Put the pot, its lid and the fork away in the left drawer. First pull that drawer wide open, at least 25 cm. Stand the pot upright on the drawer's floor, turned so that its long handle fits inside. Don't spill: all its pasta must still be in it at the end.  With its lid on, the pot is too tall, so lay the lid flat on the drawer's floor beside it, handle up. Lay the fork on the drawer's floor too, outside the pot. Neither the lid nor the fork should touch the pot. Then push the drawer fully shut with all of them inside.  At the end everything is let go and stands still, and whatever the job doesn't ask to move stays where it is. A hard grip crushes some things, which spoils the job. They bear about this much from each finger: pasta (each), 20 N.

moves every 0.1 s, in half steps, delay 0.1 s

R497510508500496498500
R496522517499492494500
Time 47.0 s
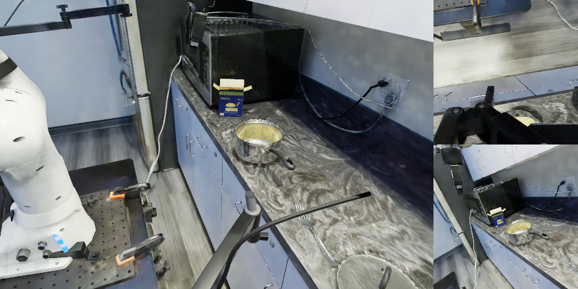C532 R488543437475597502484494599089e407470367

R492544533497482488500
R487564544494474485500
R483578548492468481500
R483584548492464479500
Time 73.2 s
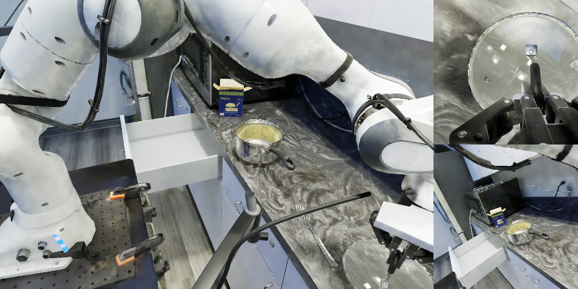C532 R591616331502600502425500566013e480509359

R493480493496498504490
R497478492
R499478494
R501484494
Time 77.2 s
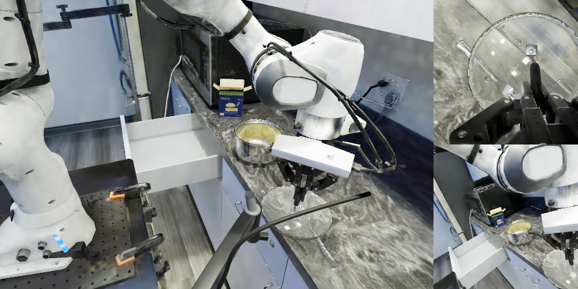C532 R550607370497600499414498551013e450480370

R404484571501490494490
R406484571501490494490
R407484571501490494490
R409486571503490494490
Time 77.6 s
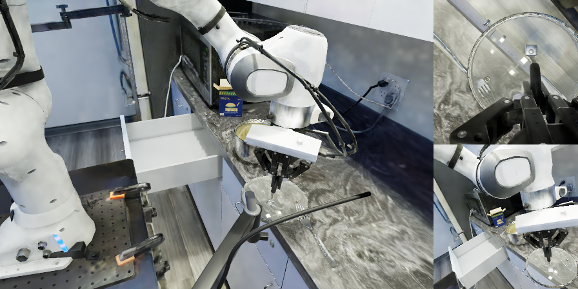C532 R539606381497600499412498547013e442476370

R409486571503490494490
R411488569501490494490
R413488568501490494490
R415490570501490494490
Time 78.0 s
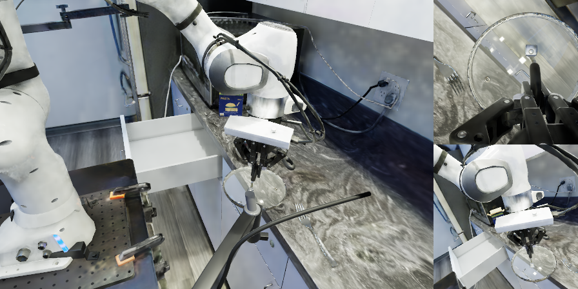C532 R529607391497600499410497543013e435474371

R415490570501490494490
R417490568501490494490
R419492570501490492490
R421492569501490492490
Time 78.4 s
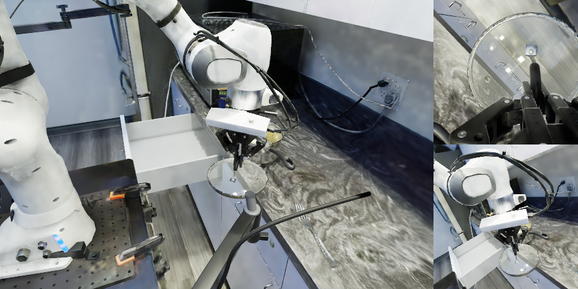C532 R518607403497600500408497539013e430472371

R423494567501490492490
R423496567501490494490
R425496567501492494490
R427496569501492494490
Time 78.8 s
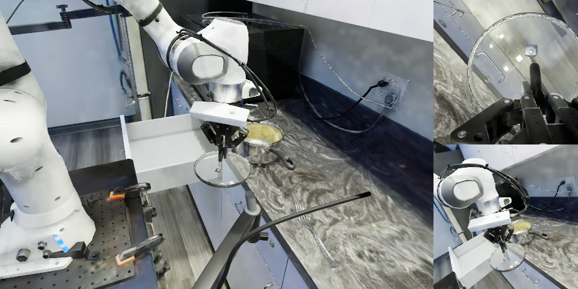C532 R509608414497600499406498534013e426472372

R430498570503492494490
R430500570503492494490
R432500570503492494490
R432502572504492496490
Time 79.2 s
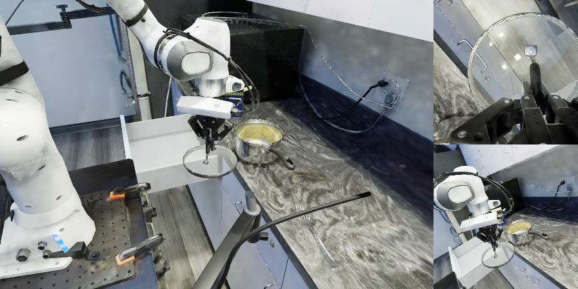C532 R500609426498600498405499530013e424472374

R434502574504492496490
R436504574504492496490
R436508576504492498490
R438514578504492498490
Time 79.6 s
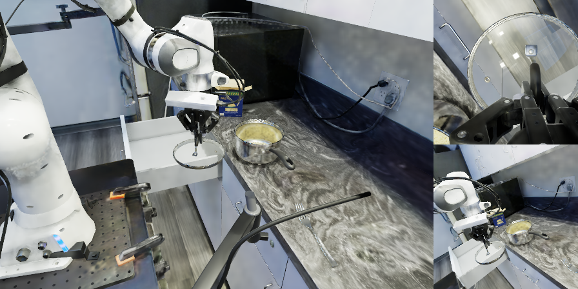C532 R491610437499600498403500526013e423472376

R441518579504494498490
R445520583504494498490
R450520586504492500490
R454518588504492500490
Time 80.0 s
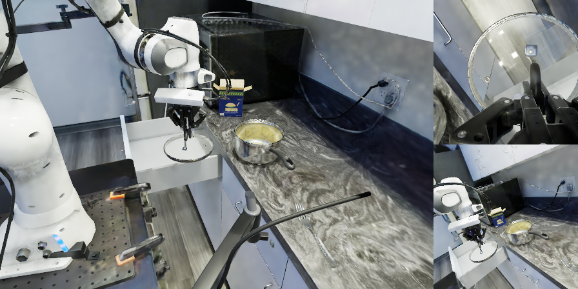C532 R481612449499600499402500522013e423472380

R456520588504492500490
R456520590502492498490
R456522590502492498490
R454522592502492498490
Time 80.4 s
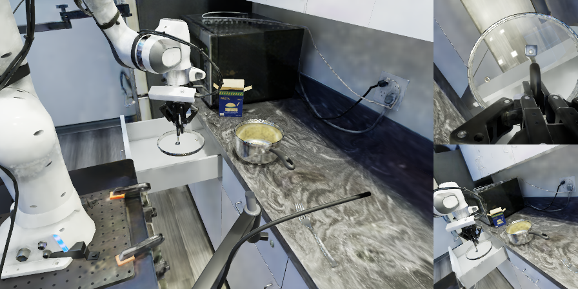C532 R474615461499600499402499518013e426474385

R454522592502492498490
R454522590502492500490
R454524592502490500490
R454524592502490500490
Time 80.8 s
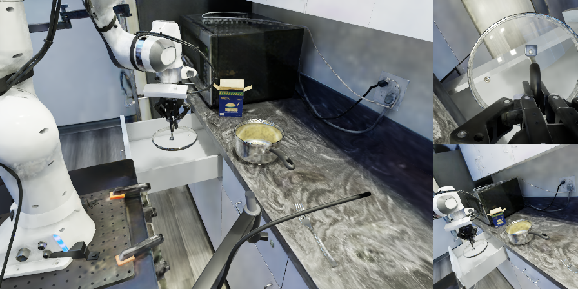C532 R467618473500600499401500515013e430477392

R454526590502492500490
R454530588502492500490
R453536586502492500490
R455546582502492500490
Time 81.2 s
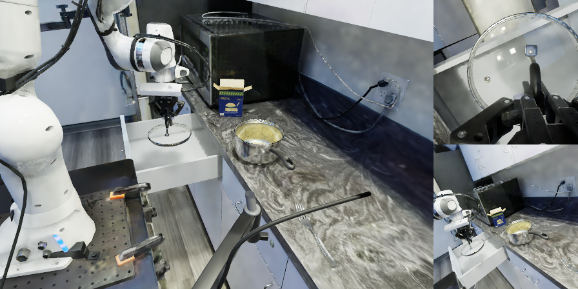C532 R461622485500600499401500511013e434481400

R457556579502492500490
R462568569502492502490
R469580562502494502490
R479590547
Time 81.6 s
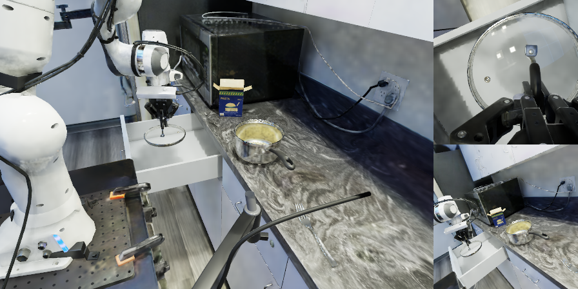C532 R454630495500600499400500507013e437488409

R488596536
R494598521504496500490
R497598512
R498596504
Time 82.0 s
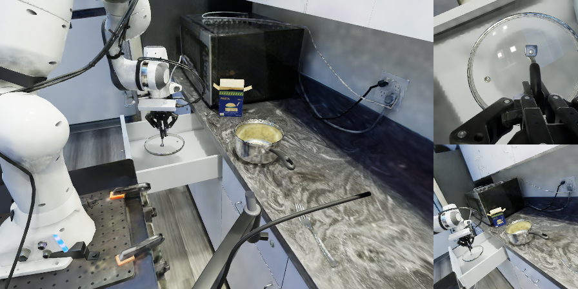C532 R453645497499600499400499506013e441497417

R498592502
R496564504
R497556506
R497548506
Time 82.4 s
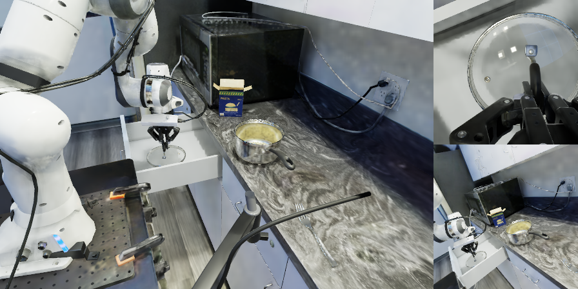C532 R454658496499600498400499506013e444504423

R497544506
R494536505
R494530505
R494526505
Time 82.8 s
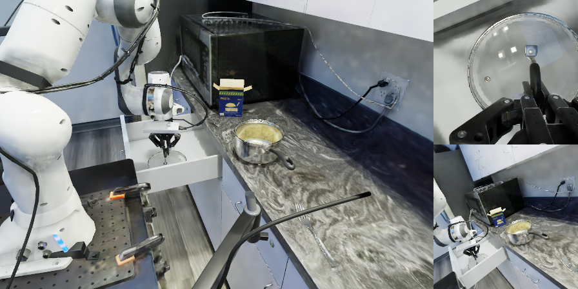C532 R454665496499600498400499505013e445509426

R494522505
R494518505
R493516505
R493514505
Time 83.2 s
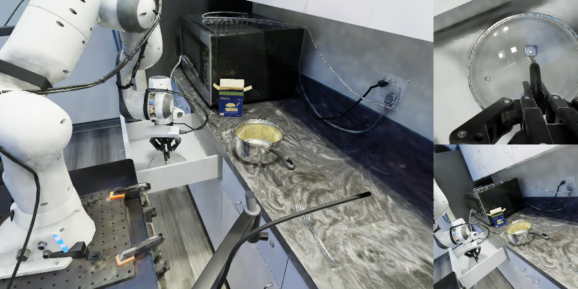C532 R454669496499600499400499505013e445512428

R493514505
R493512505
R493508505
R493502505
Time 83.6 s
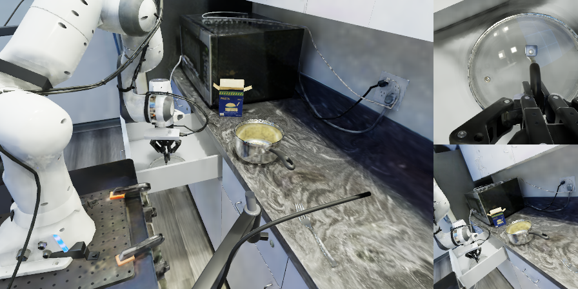C532 R454671496499600499400499505013e446514429

R493498505
R493496505
R493496505
R492496503
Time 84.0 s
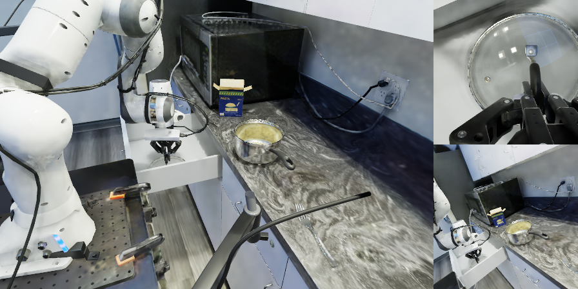C532 R454671496499600499400499505013e446514429

R492496501
R494496499
R495498494
R497498494
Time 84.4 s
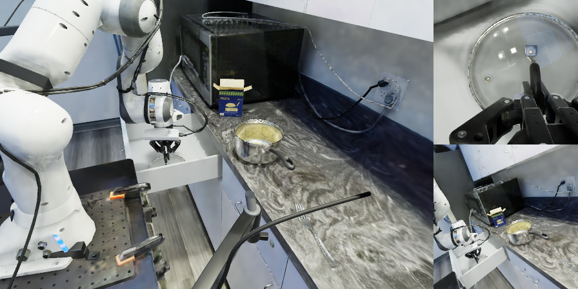C532 R454671497500600500400500505013e445514430

R499498494
R499496494
R500496496
R500494498
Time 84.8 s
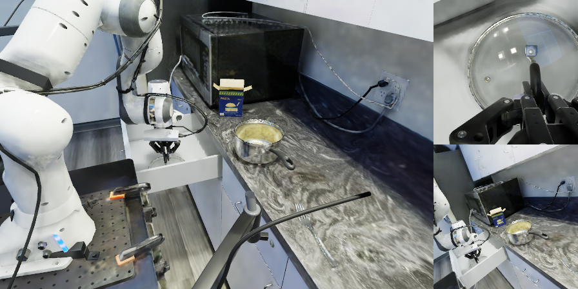C532 R453672496499600500400499505013e445514430

R500494500
R502494500
R502494500
R502494500500500500526
R502494500500500500526
R500492498498500500525
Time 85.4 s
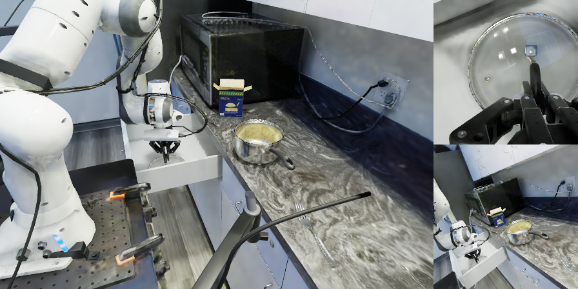C532 R454671497500600501400500505022e445514429

R497492494498500500516
R497472490498500500506
R497450488
R502408484496496500500
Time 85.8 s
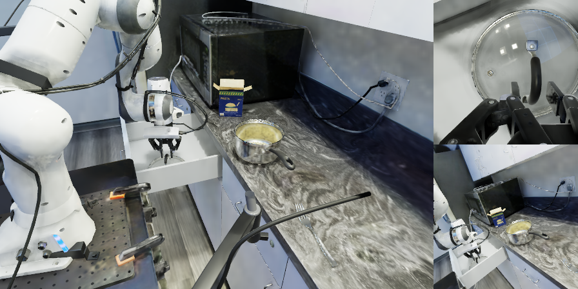C532 R454667498501600502400501505038e444510427

R506374479496492498500
R520362465494486499500
R535364452494478497500
R546388440496476498500
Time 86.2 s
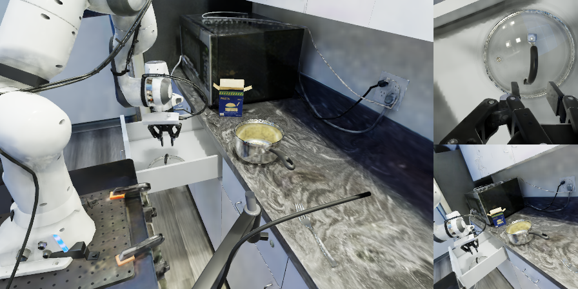C532 R458648497504600502400504501038e442499419

R549414436496478498500
R549438434496478500500
R549450438496478500500
R550456442496478500505
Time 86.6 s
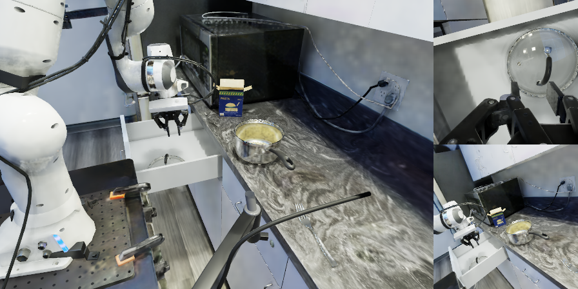C532 R467635489508600502401508492038e441489408

R552456444496478500505
R554456445498478500500
R556456445498478502500
R558456447498478502500
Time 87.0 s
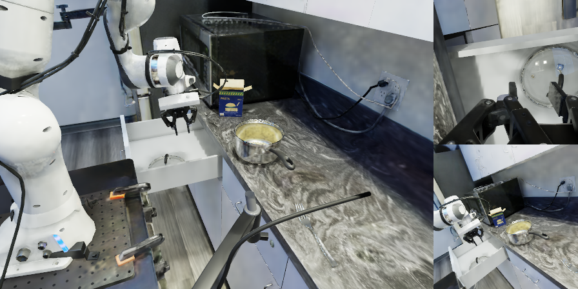C532 R478629480510599503402511483043e440484400

R558458447498478502500
R557460449498478502500
R557462449500478502500
R557462451500478502500
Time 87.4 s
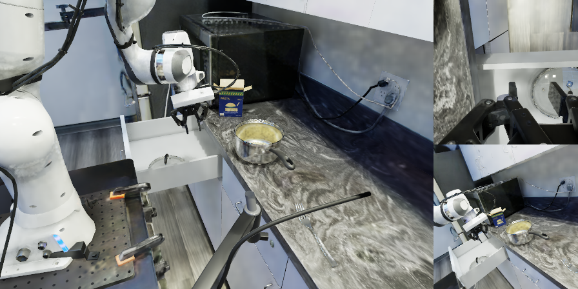C532 R489622472513599503404513474043e439480393

R557462451500478502500
R559464453502476502500
R561464453502476502500
R561466455502478500500
